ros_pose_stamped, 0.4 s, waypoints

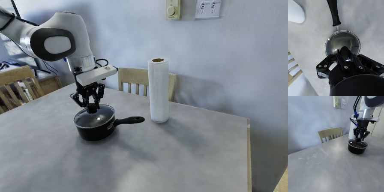R 610 2 116, 0 1 -100, -98 21 0, 37. Camera 270 -463 434, 75 47 -46, 50 -87 -7
pose: {position: {x: 0.6104, y: 0.0016, z: 0.1159}, orientation: {x: -0.629, y: 0.778, z: 0.003, w: 0.004}}
gripper: {position: 0.0366}

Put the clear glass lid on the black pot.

pose: {position: {x: 0.6085, y: 0.0016, z: 0.1156}, orientation: {x: -0.629, y: 0.778, z: 0.004, w: 0.002}}
gripper: {position: 0.0631}
